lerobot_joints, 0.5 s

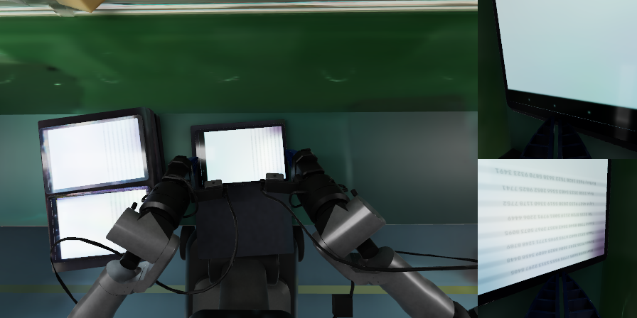R joints -4 -37 39 -117 176 -57 47, 344 -139 40, 55 22 -80, 82 4 57, 3. L joints 7 26 -31 -119 -180 -59 -36, 325 127 37, 56 -19 -81, -83 -3 -56, 4. Camera 300 -1 734, 4 1 -100, -1 -100 -1
{"right_j1.pos": -3.7, "right_j2.pos": -37.3, "right_j3.pos": 38.7, "right_j4.pos": -117.4, "right_j5.pos": 175.5, "right_j6.pos": -56.7, "right_j7.pos": 46.5, "right_grip.pos": 3, "left_j1.pos": 7.0, "left_j2.pos": 25.6, "left_j3.pos": -30.7, "left_j4.pos": -119.5, "left_j5.pos": -180.1, "left_j6.pos": -58.7, "left_j7.pos": -35.7, "left_grip.pos": 4}

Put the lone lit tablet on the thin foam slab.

{"right_j1.pos": -1.7, "right_j2.pos": -34.5, "right_j3.pos": 36.9, "right_j4.pos": -115.9, "right_j5.pos": 175.5, "right_j6.pos": -54.9, "right_j7.pos": 43.1, "right_grip.pos": 2, "left_j1.pos": 10.0, "left_j2.pos": 20.0, "left_j3.pos": -26.3, "left_j4.pos": -117.8, "left_j5.pos": -179.4, "left_j6.pos": -56.5, "left_j7.pos": -28.0, "left_grip.pos": 3}
